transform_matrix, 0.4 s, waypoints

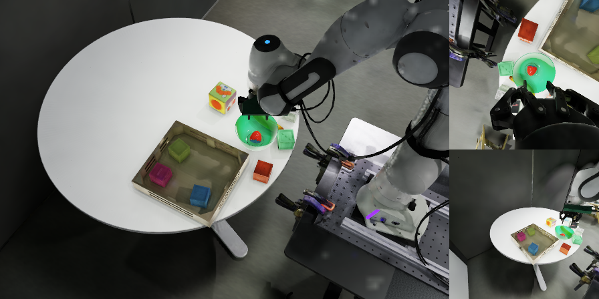R 468 -50 151, 1 -2 -100, 88 47 0, 56. Camera 178 661 1240, 26 -43 -87, -87 -50 -1
matrix: -0.467 0.884 0.006 0.468 0.884 0.467 -0.019 -0.050 -0.020 -0.003 -1.000 0.151; gripper: 0.056

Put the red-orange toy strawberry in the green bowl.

matrix: -0.480 0.877 -0.008 0.465 0.877 0.480 0.004 -0.047 0.008 -0.005 -1.000 0.155
